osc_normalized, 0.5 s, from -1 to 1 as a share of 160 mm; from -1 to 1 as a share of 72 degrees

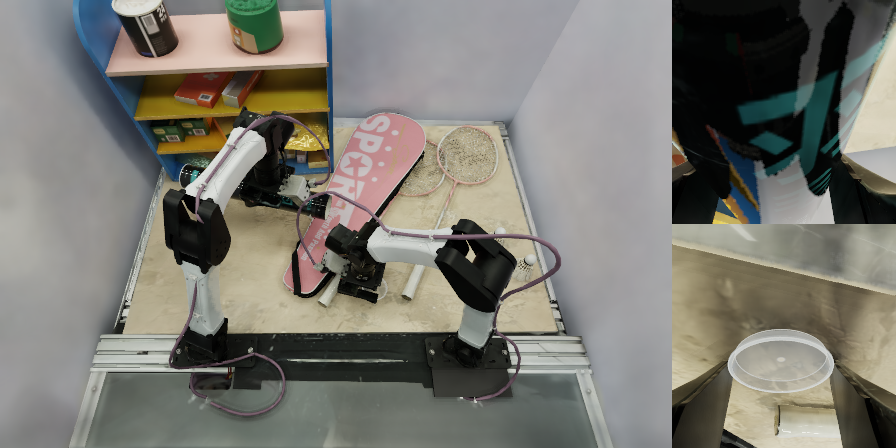R 167 -88 13, 0 -1 -100, 96 -26 1, 66. L 369 218 154, 0 9 -100, -97 25 2, 66. Camera -166 10 954, 49 0 -87, 1 -100 0

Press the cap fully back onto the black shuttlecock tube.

[0.057, 0.032, 0.231, 0.137, -0.036, -0.051, 0.40, 0.000, 0.000, 0.000, 0.000, 0.000, 0.000, 0.41]
